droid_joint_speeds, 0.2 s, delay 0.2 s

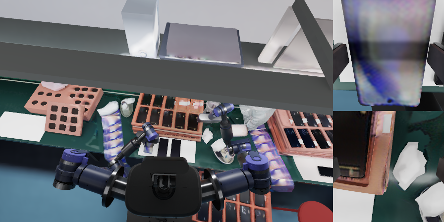R joints 136 -72 -96 -110 23 135 29, 470 -301 214, 31 0 -95, 0 -100 0, 88. L joints 62 107 -55 -94 -5 125 -51, 341 119 68, 1 1 -100, -10 -100 -1, 70. Camera -172 8 1371, 53 -1 -85, 2 -100 3

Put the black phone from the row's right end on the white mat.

[0.00, 0.00, 0.00, 0.00, 0.00, 0.00, 0.00, 0.04, -0.22, 0.07, 0.38, 0.51, -0.39, -0.37, -0.54, 0.27]
